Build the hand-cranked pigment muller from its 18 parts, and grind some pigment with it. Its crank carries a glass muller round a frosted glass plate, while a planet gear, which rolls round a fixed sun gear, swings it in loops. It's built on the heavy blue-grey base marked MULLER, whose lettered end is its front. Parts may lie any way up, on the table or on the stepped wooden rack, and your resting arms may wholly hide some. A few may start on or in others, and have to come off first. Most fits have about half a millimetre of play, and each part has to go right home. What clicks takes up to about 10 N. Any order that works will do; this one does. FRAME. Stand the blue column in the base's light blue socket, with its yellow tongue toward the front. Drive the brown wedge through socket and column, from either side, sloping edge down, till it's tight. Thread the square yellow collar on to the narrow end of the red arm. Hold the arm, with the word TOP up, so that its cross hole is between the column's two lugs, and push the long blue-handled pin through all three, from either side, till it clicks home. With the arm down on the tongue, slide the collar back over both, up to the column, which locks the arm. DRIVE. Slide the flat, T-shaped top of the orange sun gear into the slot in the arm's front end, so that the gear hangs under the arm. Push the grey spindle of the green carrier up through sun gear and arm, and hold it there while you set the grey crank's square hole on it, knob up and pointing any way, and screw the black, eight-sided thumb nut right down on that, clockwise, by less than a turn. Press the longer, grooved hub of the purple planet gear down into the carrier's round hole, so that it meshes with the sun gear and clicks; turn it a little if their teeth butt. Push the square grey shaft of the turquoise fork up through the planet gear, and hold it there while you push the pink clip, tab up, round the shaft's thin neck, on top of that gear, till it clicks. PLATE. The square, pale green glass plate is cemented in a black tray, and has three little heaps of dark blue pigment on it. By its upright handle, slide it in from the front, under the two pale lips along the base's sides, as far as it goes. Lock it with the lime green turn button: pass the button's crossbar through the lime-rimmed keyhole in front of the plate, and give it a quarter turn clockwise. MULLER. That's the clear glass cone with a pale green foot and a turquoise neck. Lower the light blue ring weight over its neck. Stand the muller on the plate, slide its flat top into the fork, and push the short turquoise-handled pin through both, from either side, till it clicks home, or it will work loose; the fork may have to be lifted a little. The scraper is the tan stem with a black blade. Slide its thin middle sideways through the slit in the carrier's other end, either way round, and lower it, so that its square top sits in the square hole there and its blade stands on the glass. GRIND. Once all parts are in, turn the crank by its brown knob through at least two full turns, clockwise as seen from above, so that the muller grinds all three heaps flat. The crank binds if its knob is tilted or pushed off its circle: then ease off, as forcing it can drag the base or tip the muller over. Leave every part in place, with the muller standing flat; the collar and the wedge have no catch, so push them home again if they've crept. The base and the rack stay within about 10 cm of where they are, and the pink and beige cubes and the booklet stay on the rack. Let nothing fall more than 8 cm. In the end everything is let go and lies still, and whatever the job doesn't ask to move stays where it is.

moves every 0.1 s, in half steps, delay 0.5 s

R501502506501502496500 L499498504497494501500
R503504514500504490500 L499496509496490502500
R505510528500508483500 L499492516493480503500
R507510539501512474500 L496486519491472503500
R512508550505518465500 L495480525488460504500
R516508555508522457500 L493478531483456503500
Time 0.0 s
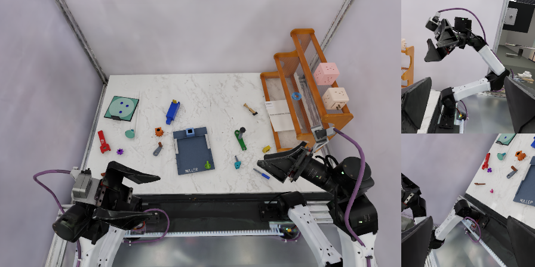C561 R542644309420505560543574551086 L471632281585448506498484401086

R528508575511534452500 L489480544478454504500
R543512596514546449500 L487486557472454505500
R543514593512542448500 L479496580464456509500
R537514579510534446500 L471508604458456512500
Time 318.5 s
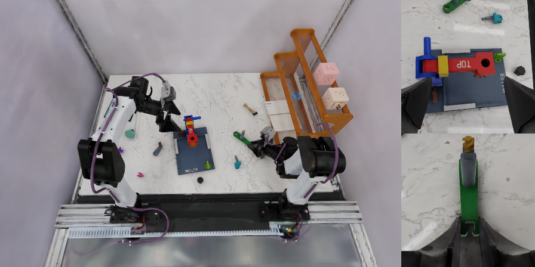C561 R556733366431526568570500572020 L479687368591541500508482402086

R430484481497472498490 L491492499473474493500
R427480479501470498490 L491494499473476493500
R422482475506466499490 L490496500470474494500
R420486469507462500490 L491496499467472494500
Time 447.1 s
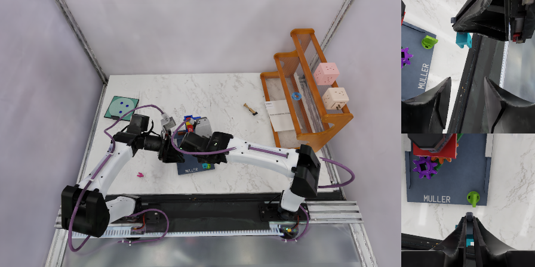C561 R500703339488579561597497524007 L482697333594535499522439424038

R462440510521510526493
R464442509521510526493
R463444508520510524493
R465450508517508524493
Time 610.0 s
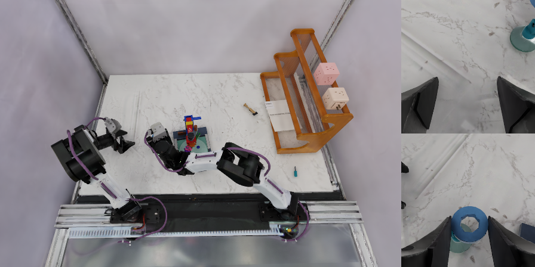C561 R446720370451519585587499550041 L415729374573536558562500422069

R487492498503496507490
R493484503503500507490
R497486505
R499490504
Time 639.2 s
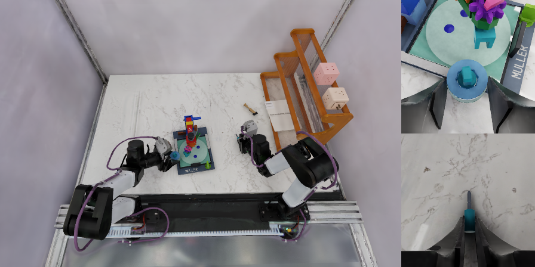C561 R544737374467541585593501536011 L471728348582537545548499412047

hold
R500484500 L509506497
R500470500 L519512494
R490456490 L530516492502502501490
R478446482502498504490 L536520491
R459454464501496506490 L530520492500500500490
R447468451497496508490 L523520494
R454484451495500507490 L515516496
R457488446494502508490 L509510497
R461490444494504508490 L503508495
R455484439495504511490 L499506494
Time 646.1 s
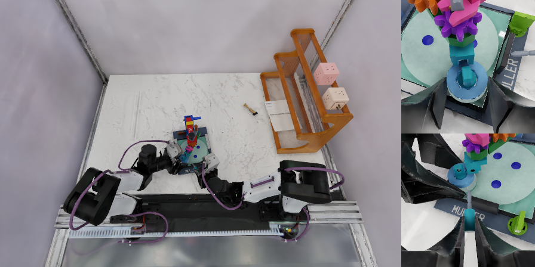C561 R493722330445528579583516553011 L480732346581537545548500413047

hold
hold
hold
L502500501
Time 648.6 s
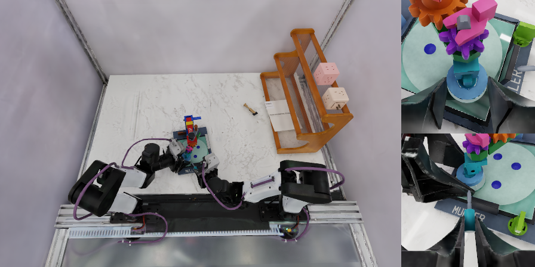C561 R493722330445527579583517553011 L483732348581536546550500413047

L505500506
L505500506
L505500506
L504500505
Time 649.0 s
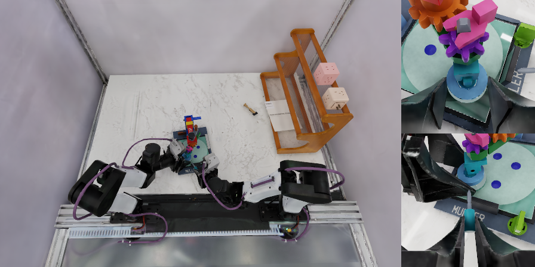C561 R493722330445528579583517553011 L483732349580537547550500414047

L505500503
hold
hold
hold
hold
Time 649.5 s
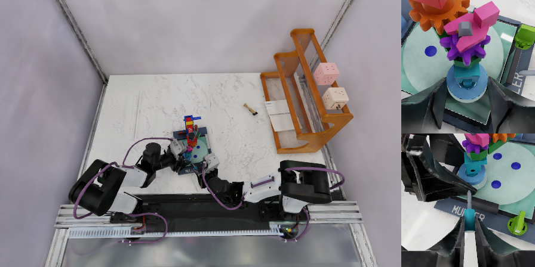C561 R493722330445528579583517553011 L484732349580537547550500414047

hold
L500500500500500500514
L500500500500500500512
L500500500500500500512
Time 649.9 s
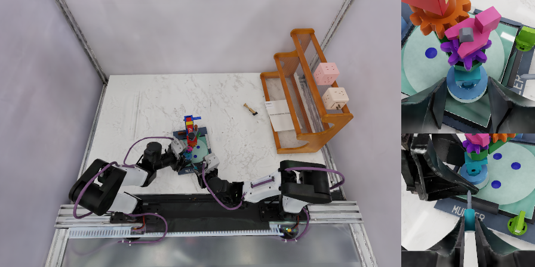C561 R493722330445528579583517553011 L484732350580538547551500414047

hold
hold
hold
hold
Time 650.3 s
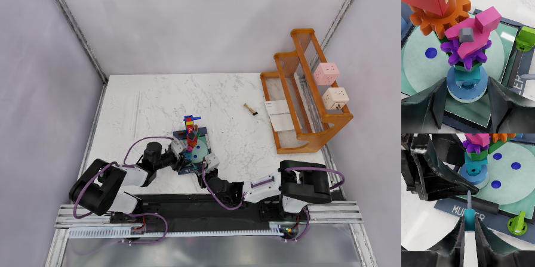C561 R493722330445528579583517553011 L484732350580538547551500414057

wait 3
L495488497
L492474494
L488456492501498498478
L486442493503494495478
L483448493505488493484
L484458491501484491495
L492472502501484491495
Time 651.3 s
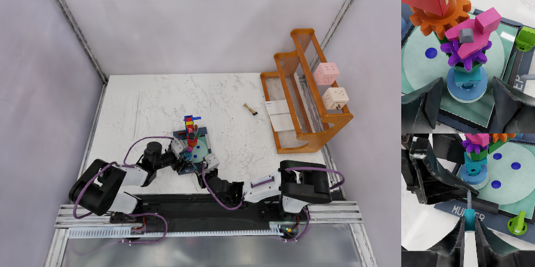C561 R493722330445528579583517553011 L484731349580539546551499414058

L502478508506486492495
L508478513508492491504
L507476515511494491500
L505476513511496491500
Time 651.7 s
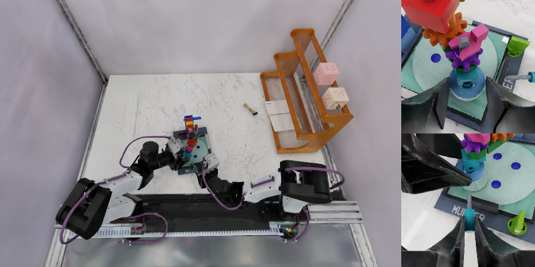C561 R493722330445528579583517553011 L482723348579535550553500415042

L505474511513498492500
L505474511513498492500
L505474511513498492500
L505476511513498492500
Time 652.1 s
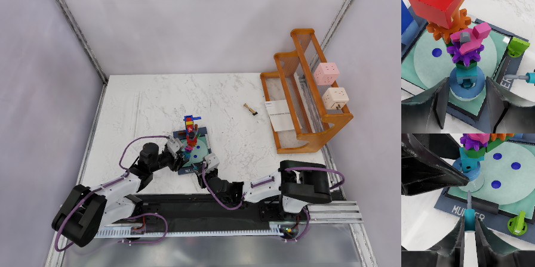C561 R493722330445528579583517553011 L482724347577537553558497418042

L503476509512500494500
L503478509511500495500
L503478509509500497500
L503480509509500497500
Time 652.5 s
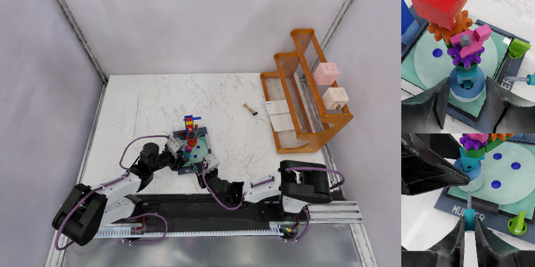C561 R493722330445528579583517553011 L482723348576536554558497419042

L503480509509500497500
L503480509509500497500
L501486506507500497500
L501492503503500499500
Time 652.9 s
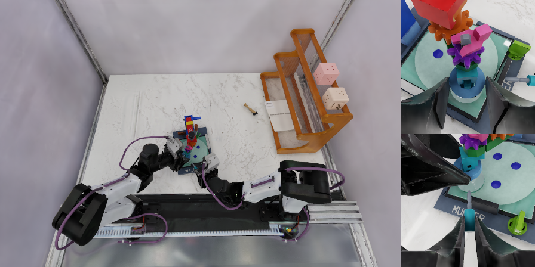C561 R493722330445528579583517553011 L482723348577535554559498419042

L499498502
L498504499499500502500
L498508499
L498514499497500505500
L500518500495500504500
L500520500494500505500
L500524500494500505500
L499526497493500507500
L498530496492500509500
L497532493490500510500
L496534492489502509500
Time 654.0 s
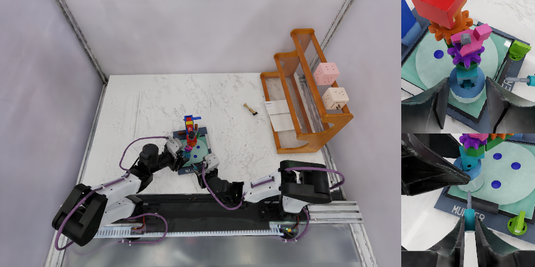C561 R493722330445528579583517553011 L482723348576534555559498419042

L496532492489502509500
L494534491489502509500
L495532489487502508500
L495532489487502508500
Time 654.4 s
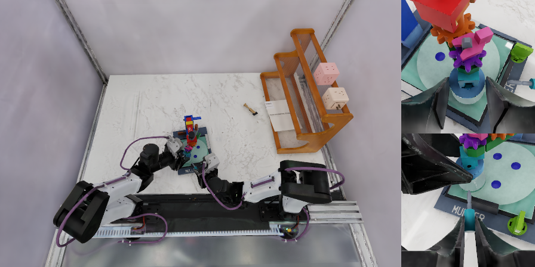C561 R493722330445528579583517553011 L483723349576534555559499419042

L495530489487500508500
L495526489488500506500
L494522491491500506500
L494520491491500506500
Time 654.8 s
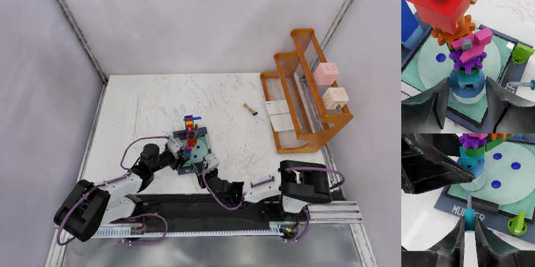C561 R493722330445528579583517553011 L483723349576533555559500419042

L496518492491500506500
L497514493492500504500
L498510496
L499504497
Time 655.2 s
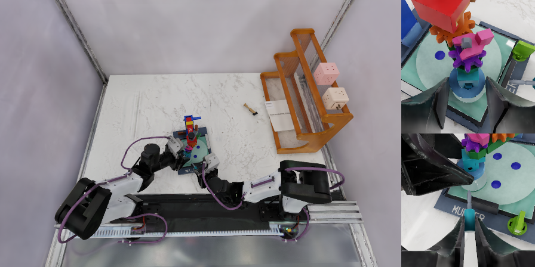C561 R493722330445528579583517553011 L483725349576535555559499419042

hold
hold
hold
L502500501
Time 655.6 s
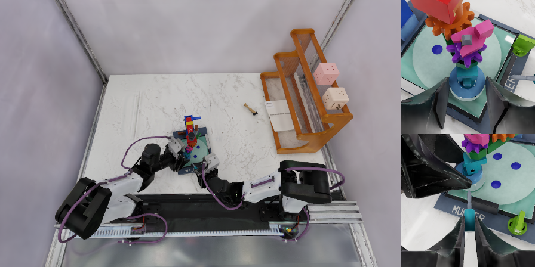C561 R493722330445528579583517553011 L482727348575539553559497419042

L505500503
L505500506
L507500507
L507500507
